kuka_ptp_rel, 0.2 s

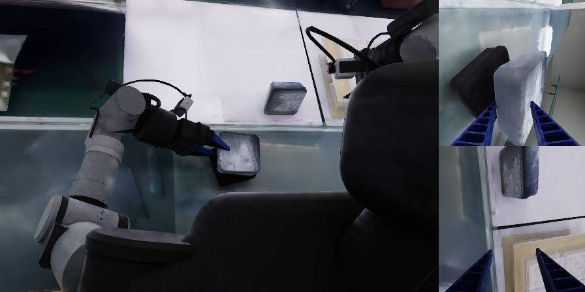R joints -66 -73 53 -94 -79 73 -143, 473 -302 202, 26 11 -96, 97 0 26, 56. L joints -28 23 -11 -72 88 83 90, 337 21 90, -6 -88 -47, -3 -46 88, 45. Camera -6 200 867, 41 -20 -89, -8 -98 18

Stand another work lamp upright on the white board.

R: GRIP(55.5)
L: PTP_REL {A1 -0.26, A2 0.09, A3 -0.19, A4 0.03, A5 -0.03, A6 0.08, A7 -0.14}
L: GRIP(19.9)
